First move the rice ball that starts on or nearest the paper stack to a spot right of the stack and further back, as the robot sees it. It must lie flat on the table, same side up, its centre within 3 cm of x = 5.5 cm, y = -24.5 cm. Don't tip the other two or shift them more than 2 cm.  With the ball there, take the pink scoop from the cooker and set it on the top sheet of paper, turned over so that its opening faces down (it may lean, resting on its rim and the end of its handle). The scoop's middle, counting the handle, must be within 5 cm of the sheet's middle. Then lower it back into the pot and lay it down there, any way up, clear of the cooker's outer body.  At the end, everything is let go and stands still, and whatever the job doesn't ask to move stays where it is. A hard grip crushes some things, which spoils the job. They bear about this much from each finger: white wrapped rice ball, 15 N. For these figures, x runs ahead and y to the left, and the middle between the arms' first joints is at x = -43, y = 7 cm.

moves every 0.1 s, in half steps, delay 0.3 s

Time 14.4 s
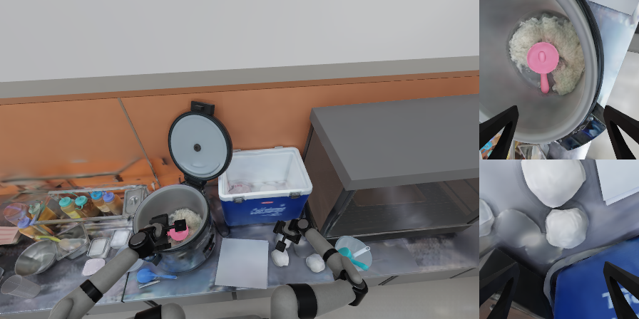C547 R561795376508599513414500551089e590710295 L422732351503595530523529407089e391669255

L494504521500498500460
L488508542499498502460
L483518570499498502469
L483528585498500501490
L484554597496498501500
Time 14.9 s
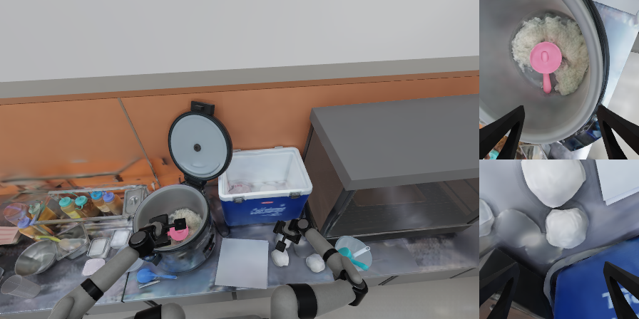C547 R561795376508599513414500551089e590710295 L420732354502595531523530408066e391671258

L489574601
L502602583e520580580
L507616564e524574565
L511610544
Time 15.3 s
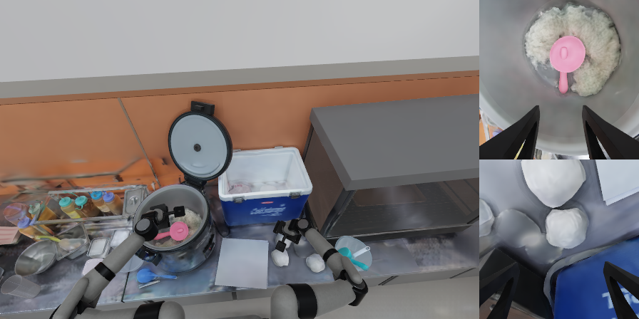C547 R561795376508599513414500551089e590710295 L415737370499595531524531408044e389683270

L509592536
L508568523
L508552515
L506528508
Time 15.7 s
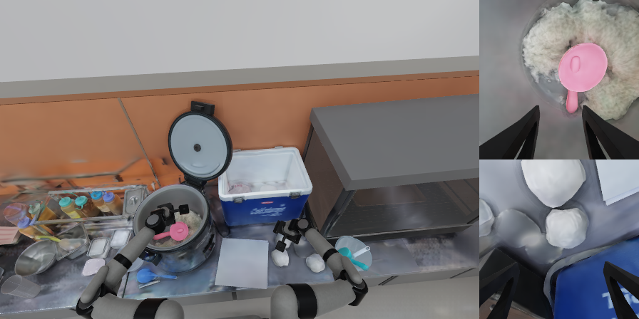C547 R561795376508599513414500551089e590710295 L414760384500595530526529408044e393699284

L503512503
hold
hold
hold
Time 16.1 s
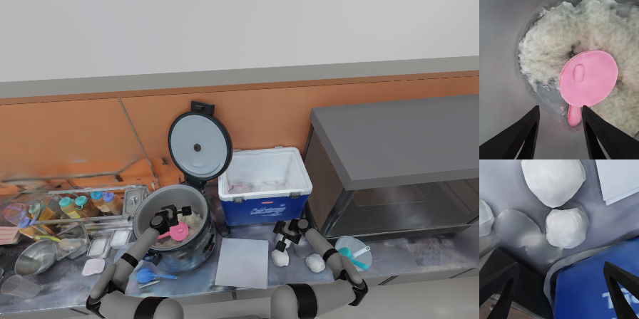C547 R561795376508599513414500551089e590710295 L414767387501595530526529408044e395704287

L500524508502500501500
L500544516504502501500
L503572519504502499500
L504582524
L505568520
L505544518
